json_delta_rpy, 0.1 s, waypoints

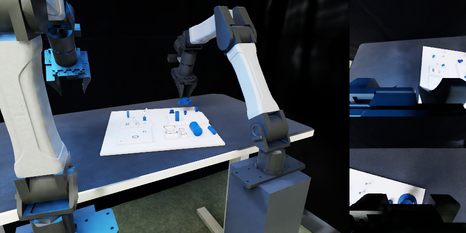R 496 -262 77, 44 -1 -90, -3 -100 0, 29. L 369 180 178, 69 -6 -73, -9 -100 0, 60. Camera -364 195 344, 85 -40 -35, -43 -90 -1

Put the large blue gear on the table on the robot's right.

{"right": {"position": {"x": -2.7, "y": -27.7, "z": 28.2}, "rotation": {"roll": -0.4, "pitch": -4.3, "yaw": -3.2}, "grip": 0.00}, "left": {"position": {"x": 21.8, "y": -22.1, "z": -13.4}, "rotation": {"roll": -0.3, "pitch": -0.3, "yaw": 1.4}, "grip": 0.80}}
